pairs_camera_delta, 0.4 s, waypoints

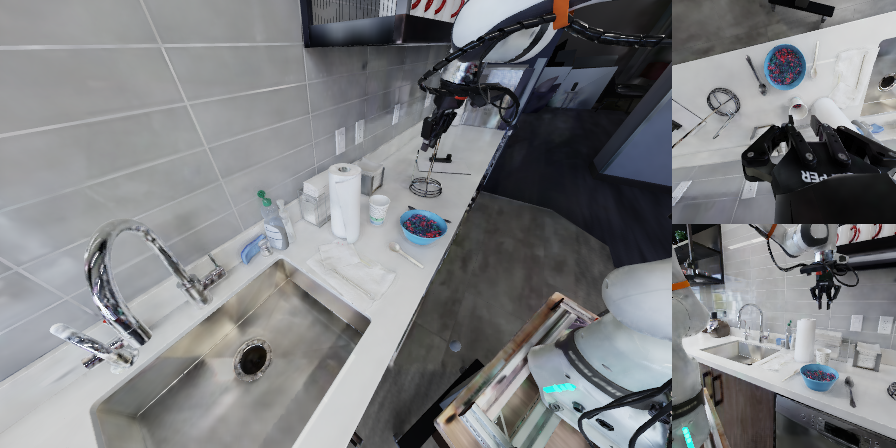R 285 -242 626, -8 66 74, -77 43 -47, 36. Camera 596, -3 -76 -65

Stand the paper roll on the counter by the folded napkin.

done
